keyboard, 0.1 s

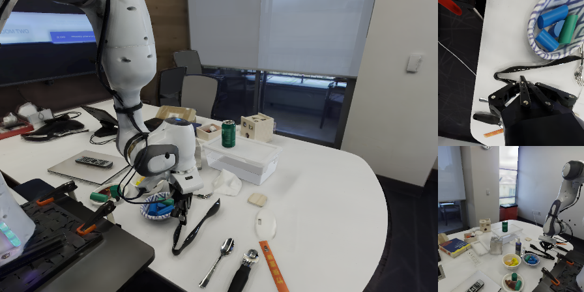R -124 552 594, -5 100 1, 26 0 97, 0. Camera 614, -1 43 90, 100 2 0

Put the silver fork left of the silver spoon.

> d7 r2 w24 i1 q1 j3
